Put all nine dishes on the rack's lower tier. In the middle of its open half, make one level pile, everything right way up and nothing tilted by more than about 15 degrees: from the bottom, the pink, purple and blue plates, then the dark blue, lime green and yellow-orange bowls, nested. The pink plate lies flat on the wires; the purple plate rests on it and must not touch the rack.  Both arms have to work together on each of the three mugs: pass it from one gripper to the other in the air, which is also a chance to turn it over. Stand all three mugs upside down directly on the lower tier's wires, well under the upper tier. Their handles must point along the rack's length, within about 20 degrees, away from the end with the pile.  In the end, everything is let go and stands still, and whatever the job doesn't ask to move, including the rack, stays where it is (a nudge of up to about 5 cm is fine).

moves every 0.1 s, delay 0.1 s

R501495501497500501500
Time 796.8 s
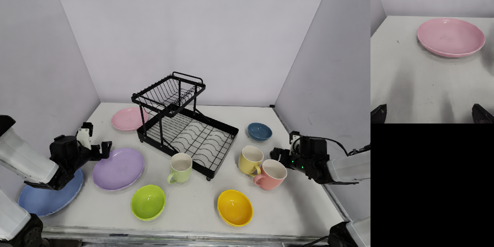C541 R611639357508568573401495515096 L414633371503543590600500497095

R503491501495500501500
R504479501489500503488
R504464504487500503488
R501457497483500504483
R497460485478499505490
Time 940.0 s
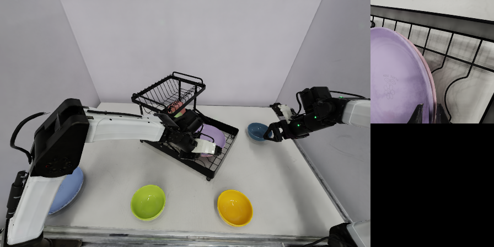C541 R593611362474587541407488466090 L515635351543584533478546414017

L462446472499483504500
L458453470498480504500
L460470467496482505500
L456484468495481507500
L452491472494480507500
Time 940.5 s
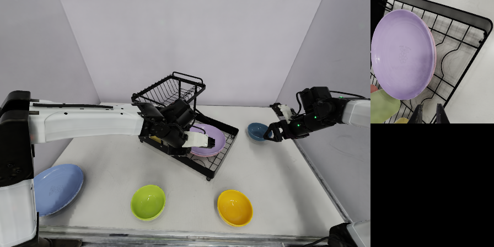C541 R593611362474587541407488466090 L504620344534584542492547412017

L447493472495480507500
L446490473495480506505
L446489474496480504505
L447491475496480504500
L459494479497485504500
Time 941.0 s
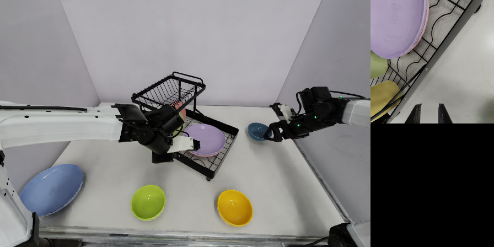C541 R593611362474587541407488466090 L487619337519588544509543410021

L459496479497485504500
L457497479497484505500
L448500475496483505500
L458496480497486504500
L458496480497486504500
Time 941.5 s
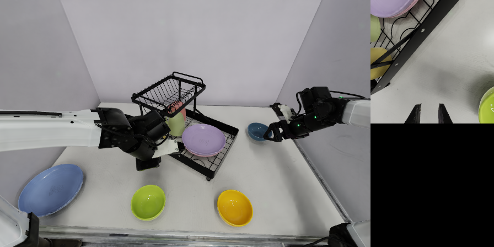C541 R593611362474587541407488466090 L474620332508589545522542412021

L456497481497485505500
L447502478496482506500
L455500481496485505500
L454499482497485505505
L452500482497484505505
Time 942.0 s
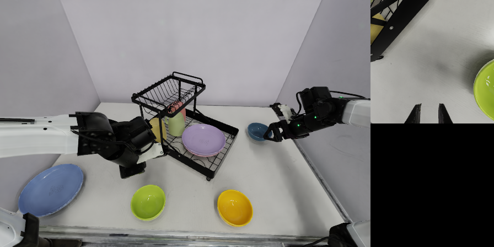C541 R593611362474587541407488466090 L464620328501590544532541415022

L443503479497482507500
L452501483497484506500
L452500483497484506500
L451502482497483506500
L442504478497481508500
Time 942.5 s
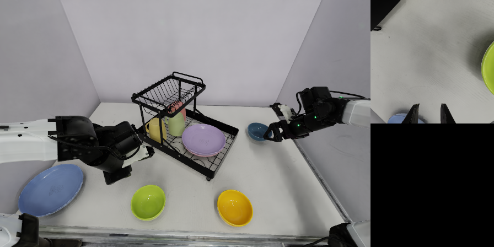C541 R593611362474587541407488466090 L450621323491591541545541420026

L452502481497485507500
L452501481498484507500
L450503481497483507500
L442506478497481509500
L452503481497484508500
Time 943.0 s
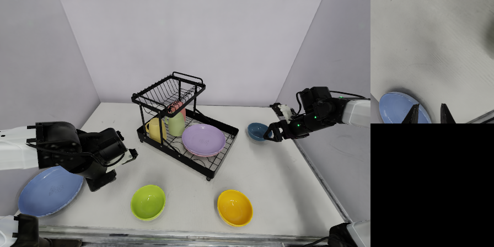C541 R593611362474587541407488466090 L436623319481591538556542429026

L452502480497484508500
L451504478497483508500
L444507476497481509500
L441509473497479510500
L444509475497479510500
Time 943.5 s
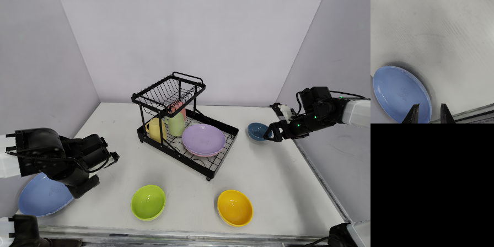C541 R593611362474587541407488466090 L423626314471590533567543440026

L449509476497480510500
L462505481497486509500
L470508484497489507500
L475510486497491507500
L476513487497492506500
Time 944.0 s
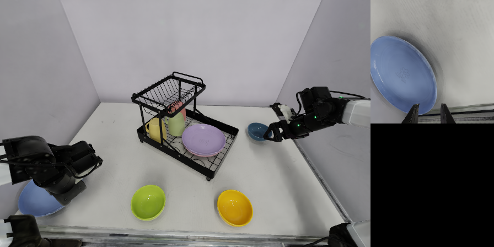C541 R593611362474587541407488466090 L412631310462589526574546451026

L480511490498493505500
L484508492499494504500
L487504493499495504500
L488504494499496504500
L489504494499497504500
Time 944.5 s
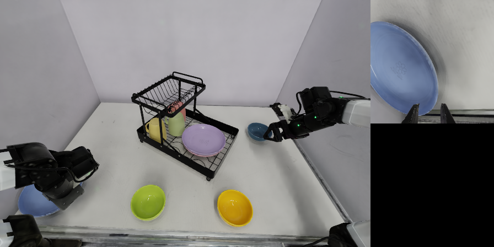C541 R593611362474587541407488466090 L409635310460589524575546454026

L488507493499497504500
L488507493498498505500
L489505493498498505500
L489501494498498505500
L490500493498498505500
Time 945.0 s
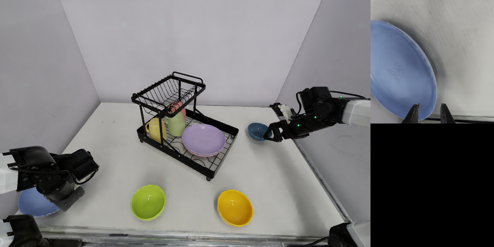C541 R593611362474587541407488466090 L409637310460588524576547455026

L489499493497498505500
L489499492497498505500
L489499491497498505500
L490499491497499504500
L491499492497499504500
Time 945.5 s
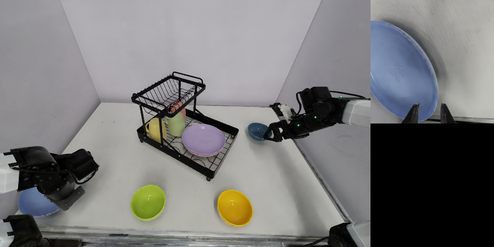C541 R593611362474587541407488466090 L407637310458588524575548455026

L494499494498499503500
L497499497
hold
hold
hold
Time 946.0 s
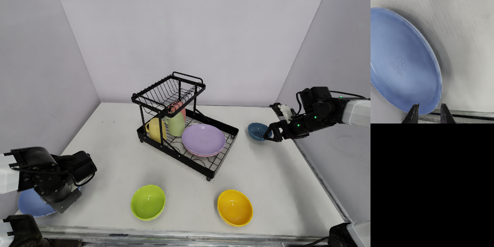C541 R593611362474587541407488466090 L405637308455587521574549455026

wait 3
L501505501
L502511500
L501517500
L501520501
L501519505
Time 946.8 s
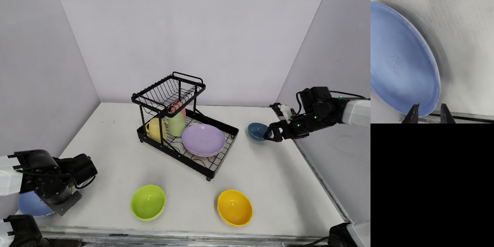C541 R593611362474587541407488466090 L404640307454587520574550455026

L501517507502500498500
L501516508502501497500
L500515508502501498500
L501512508501502498500
L502510508501503499500
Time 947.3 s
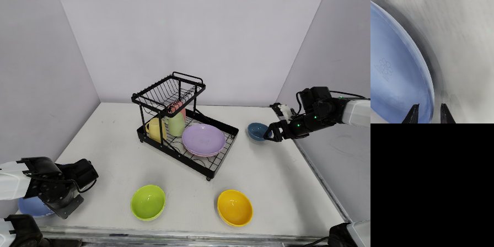C541 R593611362474587541407488466090 L403647307455587520575549457026

L502506507501503499500
L502505505
L502502504501502499490
L501501503500502499490
L501500503500501500476
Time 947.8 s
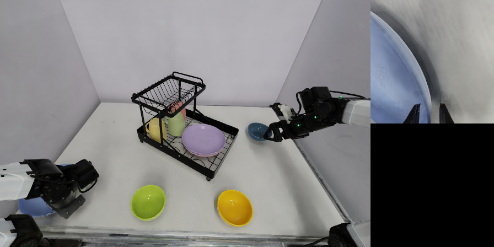C541 R593611362474587541407488466090 L404648308456587521575549456017

L501500503500502500483
L501499502500501500492
L501499502
L501493502
L501487502
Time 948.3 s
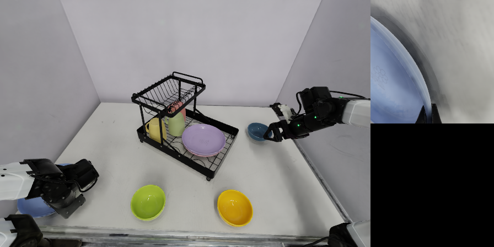C541 R593611362474587541407488466090 L404648308456587521575549456005

L504475502500503500496
L508463504501505499496
L518461506501509499496
L525464504499514500496
L533471500497517501496
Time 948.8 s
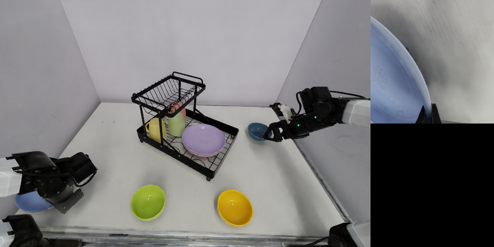C541 R593611362474587541407488466090 L407639310458587526573549452005

L538474500496518501496
L534479500497514500496
L536481500498513499496
L539482499498513498496
L545480499498515498496
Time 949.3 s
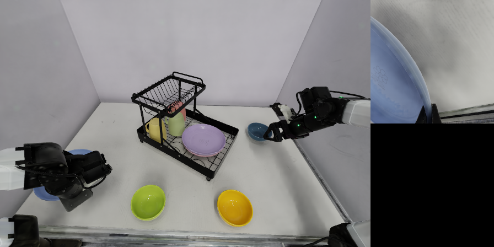C541 R593611362474587541407488466090 L420632309463587531559548435005

L535484500499511498496
L535485499499511498496
L536485497499512498496
L545482497499515498496
L539484498499512497496
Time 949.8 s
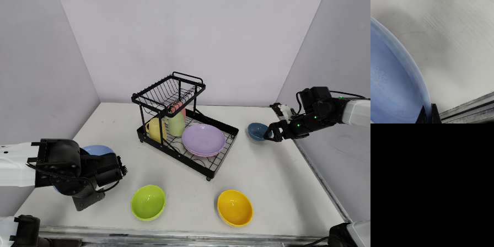C541 R593611362474587541407488466090 L433627309470588536547547426005

R500500501499499499500 L539485498499513498496
R500501503 L539485496499514499496
R500501504498498498500 L548483496499517499496
R500500503498498498500 L541485496499515499496
R499499504498497496491 L540485497499515499496
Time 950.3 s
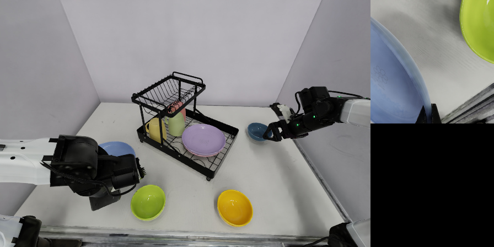C541 R593612364474588541407488466090 L448623308477589540536546419005

R499499504497495495491 L541485496499516499496
R499500506496494493494 L548482495499518499496
R500502504496495493500 L542484495500515498496
R499503503495494492492 L541485495500516499496
R497503503494493491492 L541485495500516499496
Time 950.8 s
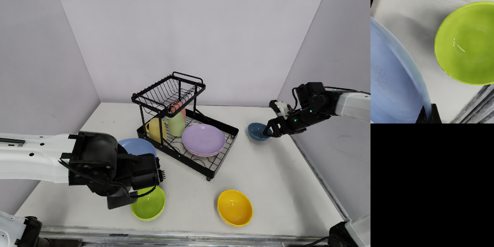C541 R593611367476589538407490464079 L461620307484589543522546414005

R496502506494492490495 L549483496500518499496
R497503504495493492500 L542484496500516498496
R498504502494493491492 L542484498500516498496
R499504503493492490492 L543484500500517499496
R498503506492491489494 L550483501500519498496
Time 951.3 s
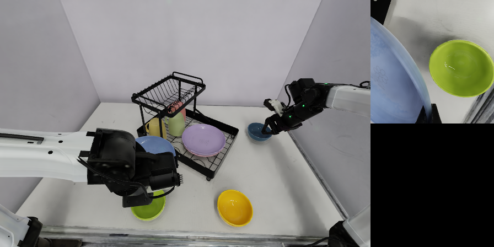C541 R592611372480593532409495458066 L474616308490588546508546412005

R497504507492490488491 L553485507499520498496
R497506504491490487491 L551486511499520498496
R498506502491491488494 L548486515499519498496
R499506502491490488492 L545487522499518498496
R500506502491490487492 L542487531500516497496
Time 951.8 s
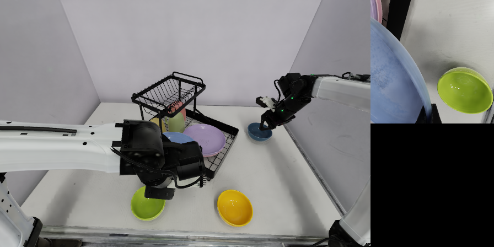C541 R590612379487596525414501450055 L489613311498589546489545412005

R500506502491490487494 L540487534500515497496
R499507501491490487492 L538487537500515496496
R499508500490490488492 L536487538500515496496
R500508500490490488495 L535487540500515495496
R500509499490490488495 L534488543501515495496
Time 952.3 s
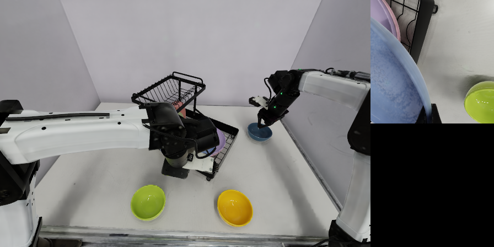C541 R589614384495598518419506441042 L498612326502589545477544413005

R500510498490490487500 L532490543501515495496
R500510496490490487500 L531491543501515495496
R500508495492492489500 L527490533501513494496
R501509494492493491500 L524493533500513494496
R502511493493494491500 L522496534500513495496
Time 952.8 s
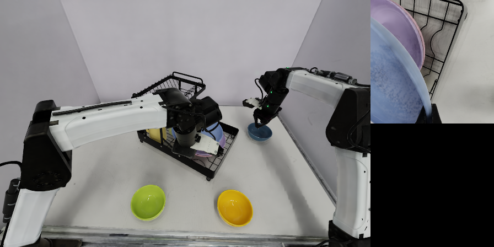C541 R588617388503599511425509434038 L504614341507590543467543416005

R502512495493494492500 L523497538500513494496
R501511494494495493500 L520497533500510494496
R500511494494495493500 L515504521499508495496
R500509494495496494500 L513505510499507495496
R499508494496496494500 L514505505500506494496
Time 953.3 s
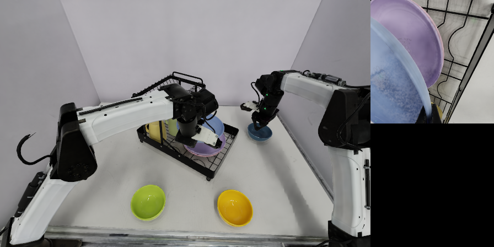C541 R589621389507599507428510432038 L506618353509591541461541418005

R499508494496496495500 L515506505500505493496
R499507494497496495500 L515506506501504493496
R500506494497497496500 L515500507501504492496
R500507494497497496500 L515499508502503492496
R500509495497497496500 L514499507502503492496
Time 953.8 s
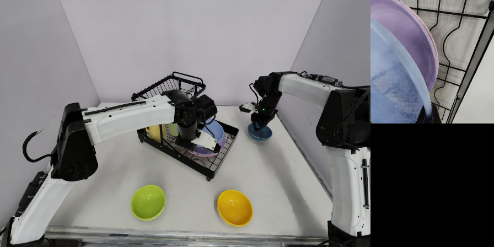C541 R588622389508599507429510431038 L506623353509591540458540418005

R500511495497497496500 L514500505502503493496
R500513495497497496500 L514500505502502493496
R499512494497497496500 L515495505502502492496
R500511493497498496500 L515492505502502492496
R500510493497498496500 L514492505502502492496
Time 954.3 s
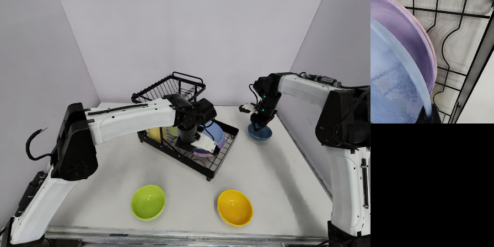C541 R588623389508599507429511431038 L506626353509591540458540419005

R500509493497498496500 L513491504502502492496
R500508493497498496500 L513491504502502493496
R499508493496498496500 L513489504502502493496
R499507493497498497500 L513487504502502493496
R500505494497498498500 L510487504502502494496
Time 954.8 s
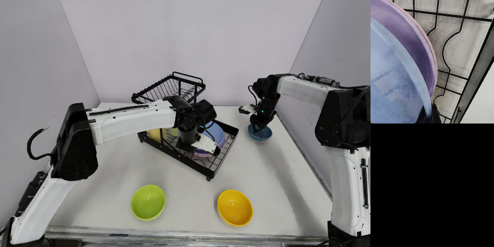C541 R588625389510599506430511430038 L508627353512591540458541419005

R501502495 L507488503501501495496
R502499498 L504489503501501496496
R502498499 L502490502
R501498499 L501490502
R501498499 L501491501
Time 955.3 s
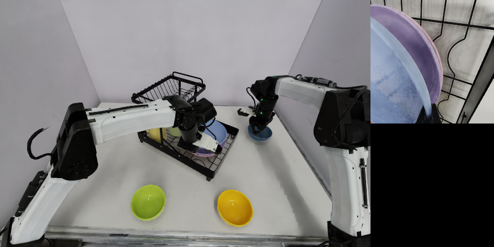C541 R588626388511599505431511428038 L509626354515591540458542420005

L501491500
R501498501 L500493499
R501498502 L499495499
R500498502 L498497498
R500498502 L498499498
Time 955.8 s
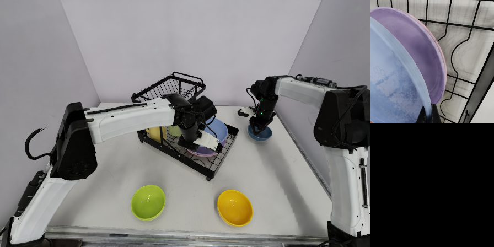C541 R588626387511599504431510428038 L510624354517590541459544420005

R499499502 L498501498
L498504498
L498506498
L498506498
L498506498
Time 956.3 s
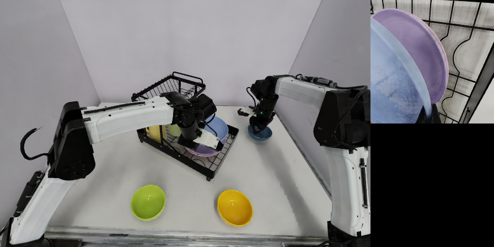C541 R588626387511599504431511428038 L510623354518589541459545420005

L498506498
L498506499
L499504499
L499503499
L500503499
L500503500
L500502500
hold
R501508502 L500508500500500502496
R502517504 L499515501500500503496
R501527505 L499523502499500504496
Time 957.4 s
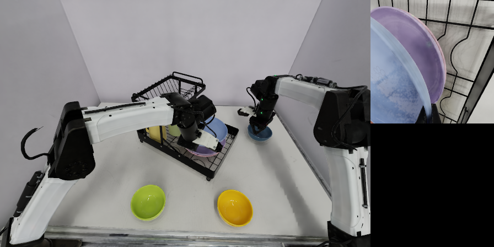C541 R588626388511599505431511428038 L510624354517590540459544420005

R501536503 L498531503499500506496
R500535500 L500533504499500505496
R499530500 L501536504499500504496
R499518501 L500534504500499504496
R499510501 L501530504
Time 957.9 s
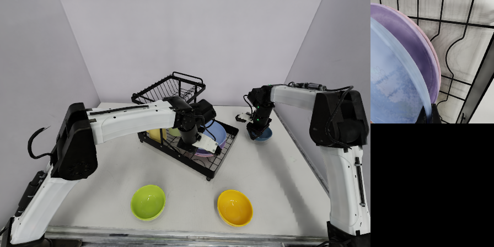C541 R588636389511599504431510428038 L509629353514591539457541419005

R500506500 L503523505
R501505497 L502519506
R501506496 L502518505
R501506495 L501518504
R500504496499500499483 L500519504501499502514
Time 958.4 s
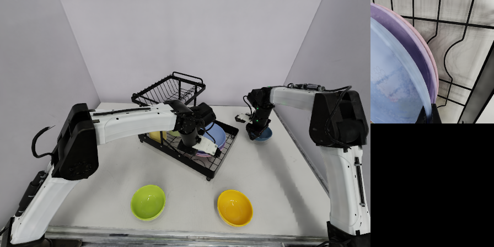C541 R588638389511599504431511428038 L509631354514591539457541420005

R500501499500500500483 L499519504500499502513
R500498500501500500468 L499518503500499503512
R501498500501500500479 L498515500499500503500
R500498500500500500490 L497505495498500503500
R500498499 L495493493
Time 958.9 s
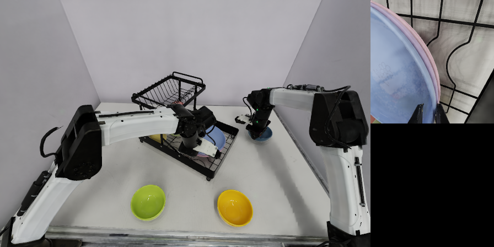C541 R588638389511599505431511428005 L510635355513590541458542420017

R500493499 L493479488
R500488499 L490467484
R499474498500499500496 L478454475500495500507
R497459498501497500496 L467441467502490498507
R497460499501497500496 L472442470502491496512
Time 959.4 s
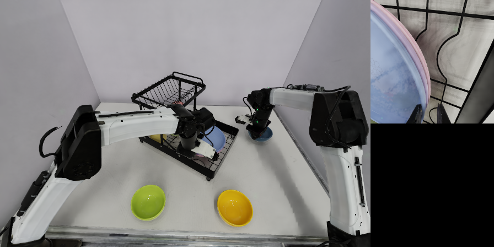C541 R588637388512599502431510428005 L505632352508591540458540418023

R491451500503493500496 L469450474502490495507
R484446496504489500496 L468466483501489496505
R478438494505485500496 L457484483499487499500
R480445495505487501496 L468486488499490498500
R477446494506486501496 L468482494500490496507
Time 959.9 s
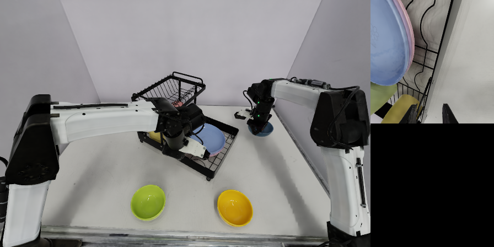C541 R583625387511599505439511422005 L492624343503591540466539414030

R475450490504485500496 L466480501500489494507
R471450487504483500496 L455483504499487495505
R475456490504486500496 L464483505500489495500
R471457488504486500496 L466485505499490494507
R470460487504485500496 L467488505499491494506
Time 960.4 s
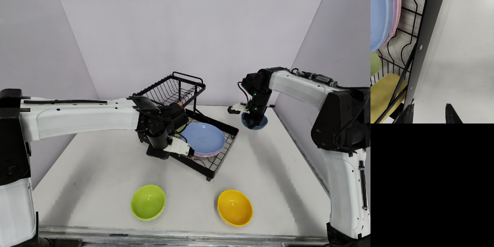C541 R574616384511599508452512413005 L480623345499592540477539411039

R465460485503484500496 L458493505497489494500
R470465487503486501496 L466490505498491494500
R468467485503486501496 L467490506498491493507
R468472485502486501496 L469491505498492493507
R462473482502484501496 L462496506496491493505
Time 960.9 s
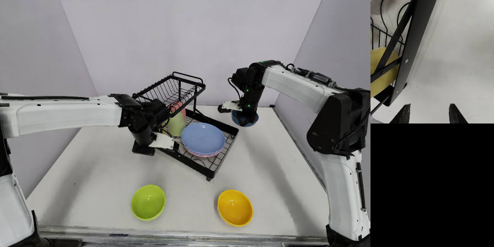C541 R562610380510599510467512406005 L466625348495592538487537408049

R467474486503486501496 L468494505497493494500
R464480484502485501496 L469494506497494494506
R465485483500485501496 L470495504497495494506
R462485483500484501496 L464497505496494494500
R467487487500486501496 L470496504497495494500
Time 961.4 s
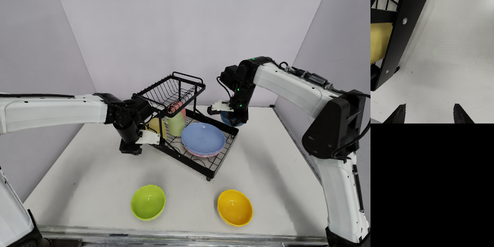C541 R549604375507599514484515402005 L451627352492594533500533406055

R465495486499486500496 L470495505498495494505
R466502485497485499496 L471496504498495494505
R463503484497484499496 L464498505497494494500
R469501486498486500496 L470496504498495494500
R469503486498485500496 L470497504498496494500
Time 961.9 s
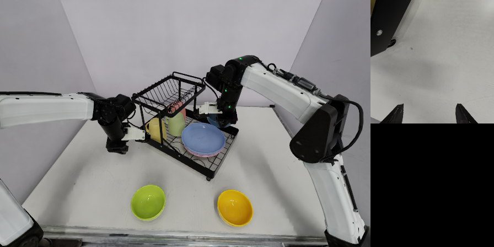C541 R535604371505599514501514401005 L436630356490595529512530405059

R472504487498486500496 L474497503498497494500
R472505490498486500496 L474497504498496493500
R477505491498489500496 L481495502499497494500
R485510492498492500496 L489494499499499495500
R492512494498495500496 L497494497499501495500
